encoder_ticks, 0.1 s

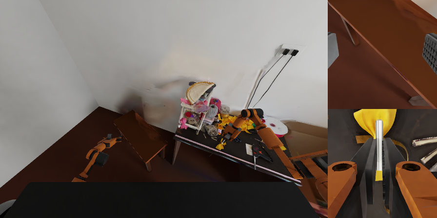R joints 143 -55 -126 -56 49 95 -130, 500 -481 55, 0 1 -100, 71 71 1, 5. L joints -79 -88 104 -101 16 45 -21, 546 395 42, 73 1 -68, 0 -100 -1, 73. Torso joints 30. Base. Camera 55 -2 863, 71 0 -71, 0 -100 0
3673,1418,615,1411,2603,3128,566,5,1150,1046,3234,899,2236,2555,1811,73,30,0,0,2048

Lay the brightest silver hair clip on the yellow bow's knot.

3670,1418,615,1412,2603,3123,565,2,1150,1046,3234,899,2236,2555,1811,73,30,0,0,2048
